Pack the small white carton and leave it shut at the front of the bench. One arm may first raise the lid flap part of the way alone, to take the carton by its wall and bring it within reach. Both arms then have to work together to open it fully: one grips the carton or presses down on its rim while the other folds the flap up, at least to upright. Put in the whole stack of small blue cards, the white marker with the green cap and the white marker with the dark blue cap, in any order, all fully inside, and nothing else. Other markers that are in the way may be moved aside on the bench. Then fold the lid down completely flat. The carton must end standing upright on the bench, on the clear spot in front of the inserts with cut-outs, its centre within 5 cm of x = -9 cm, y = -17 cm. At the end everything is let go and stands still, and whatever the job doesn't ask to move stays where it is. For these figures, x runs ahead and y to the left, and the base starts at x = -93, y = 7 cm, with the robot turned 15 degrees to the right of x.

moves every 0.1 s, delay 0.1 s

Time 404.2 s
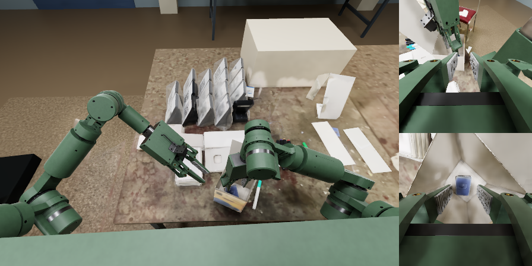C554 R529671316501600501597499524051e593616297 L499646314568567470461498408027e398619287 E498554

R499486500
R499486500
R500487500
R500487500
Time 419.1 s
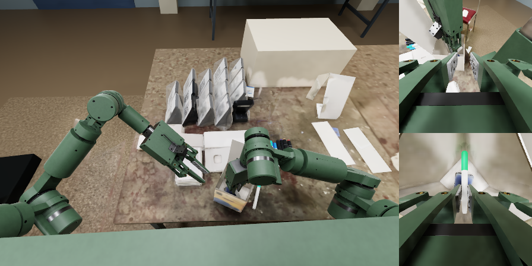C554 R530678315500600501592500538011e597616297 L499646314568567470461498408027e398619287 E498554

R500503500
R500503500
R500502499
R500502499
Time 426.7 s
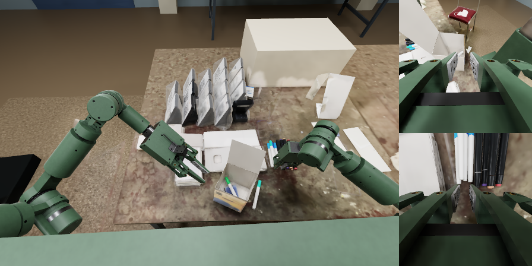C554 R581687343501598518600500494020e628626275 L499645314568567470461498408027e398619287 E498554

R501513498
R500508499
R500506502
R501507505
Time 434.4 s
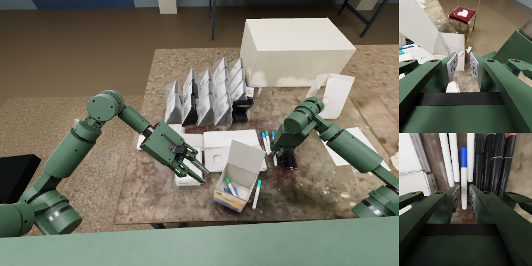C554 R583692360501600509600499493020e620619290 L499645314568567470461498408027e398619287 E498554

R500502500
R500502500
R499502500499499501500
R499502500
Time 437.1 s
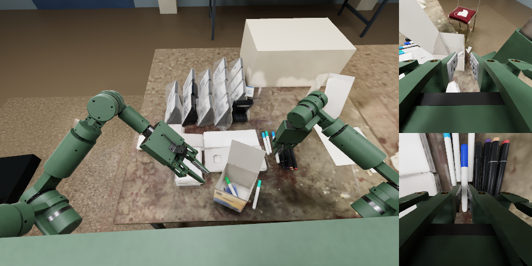C554 R583687360500600508600500494011e621618292 L499645314568567470461498408027e398619287 E498554

hold
R496497496499500501500e499499501
R484488485497498505500e501500499
R471477471495495509500e503502497
R463466457494492512500e504503495
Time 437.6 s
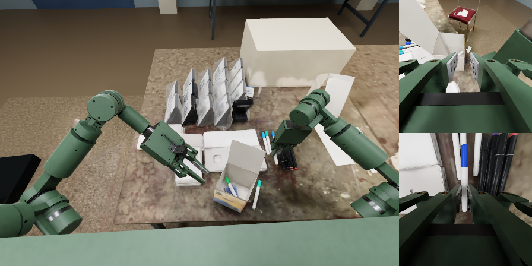C554 R578683355495600504600505496011e621618292 L499645314568567470461498408027e398619287 E498554

R462457446494489513500e506504493
R469453438494486512500e506504493
R479450432495483511500e506504492
R492453433497481509500e506504492
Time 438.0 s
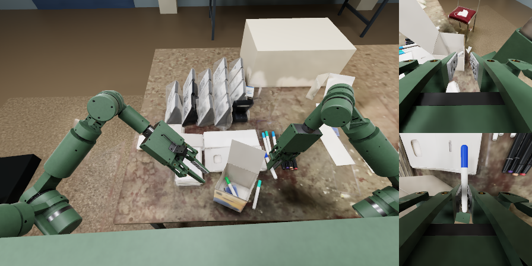C554 R564664329477597491596524514011e623620289 L499645314568567470461498408027e398619287 E498554

R503460438500481506500e506504492
R511468444502482503500e506503492
R515478456503484501500e504503494
R515486470504488500500e503502495
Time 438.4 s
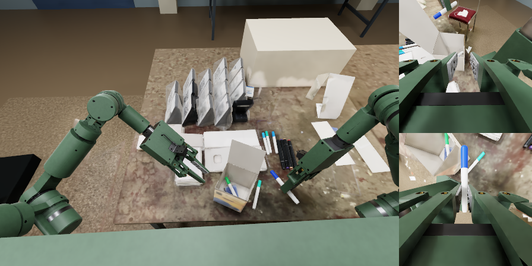C554 R567648303474595483586530540011e626621286 L499645314568567470461498408027e398619287 E498554

R510493483503494500500e503501496
R504497494e501500498
hold
hold
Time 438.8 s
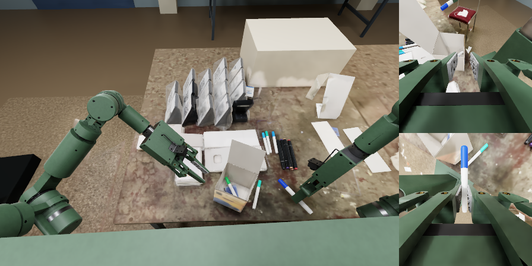C554 R570645297475596484583529548011e626622285 L499645314568567470461498408027e398619287 E498554

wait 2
R495500502e496499504
R481502507499500498500e487496513
R464504513498500496500e475491524
R452506518500501494500e465486530
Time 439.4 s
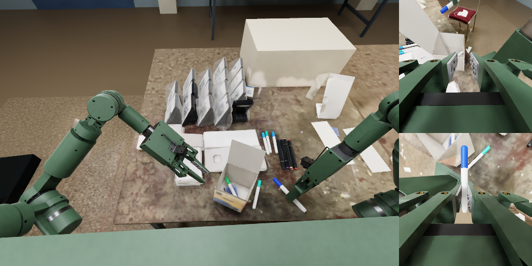C554 R564646299477596483583528548011e622620289 L499645314568567470461498408027e398619287 E498554

R447508521502501492500e459481533
R448509523505501489500e456476532
R452510523508502488500e455474528
R460509522510502489500e460475522
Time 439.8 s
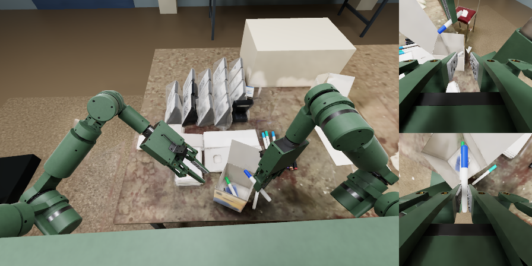C554 R542650308490599489588514546011e605612301 L499646314568567470461498408027e398619287 E498554

R472506519509502492500e470480515
R484503512506501495500e483488508
R494501505e493495503
hold
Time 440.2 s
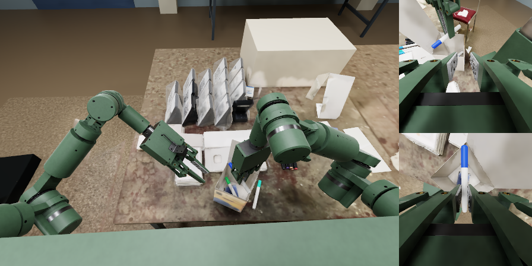C554 R531652314500600501589499545011e593605307 L499646314568567470461498408027e398619287 E498554

hold
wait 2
R500505500
R500511499
R500514499
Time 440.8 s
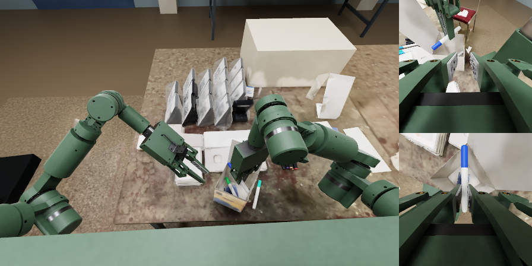C554 R530654314500600501589499545011e593606306 L499646314568567470461498408027e398619287 E498554

R500514500499499501500e501513490
R501509500e499512490
R500509498
R500512499
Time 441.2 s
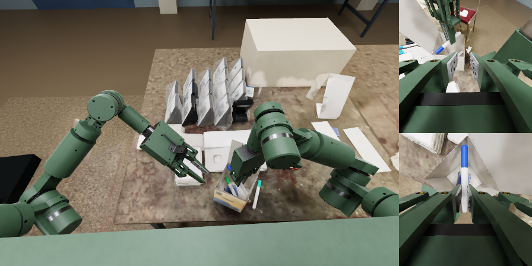C554 R531659314499600500589501546011e594610303 L499646314568567470461498408027e398619287 E498554

R501514500
R501510500
R500509499
R500511500
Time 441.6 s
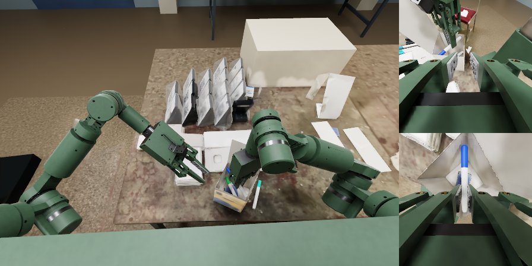C554 R530664314499600500589501546011e596612301 L499646314568567470461498408027e398619287 E498554

R501512500
R501510500
R500509500
R500508499
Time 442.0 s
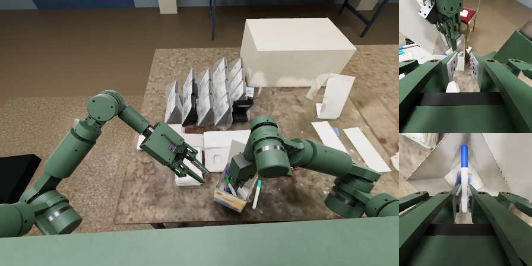C554 R530669314499600500589501546011e597613300 L499646314568567470461498408027e398619287 E498554

R501508499
R501507500
R500506500
R500506500
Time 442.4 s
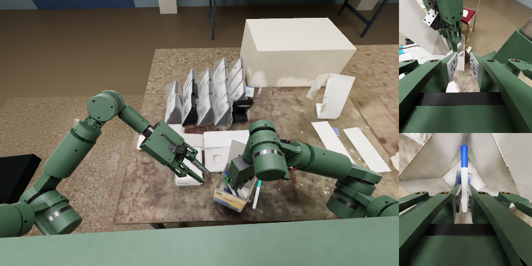C554 R530672314499600500589501546011e598614299 L499646314568567470461498408027e398619287 E498554

R501504500
R501504500
R500504500
R500504500
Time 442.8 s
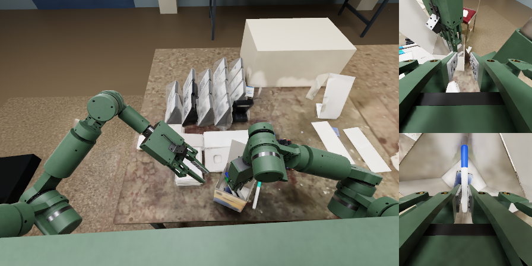C554 R530674314499600500589501546011e598615299 L499646314568567470461498408027e398619287 E498554

R500504500
R500503500
R500502500
R501502500
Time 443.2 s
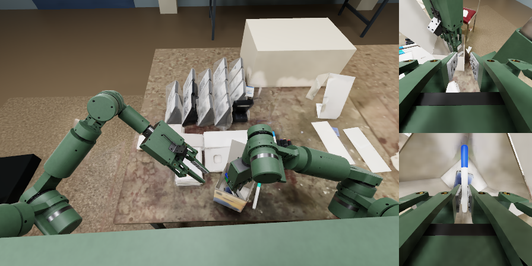C554 R530675314499600500589501546011e598615298 L499646314568567470461498408027e398619287 E498554

R501502500
R500502500
R500503500
R500503499
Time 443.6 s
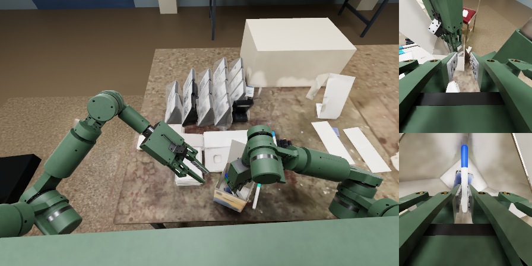C554 R530676314499600500589501546011e599616298 L499646314568567470461498408027e398619287 E498554

R500502499
R500502500
R501502500
R501502500
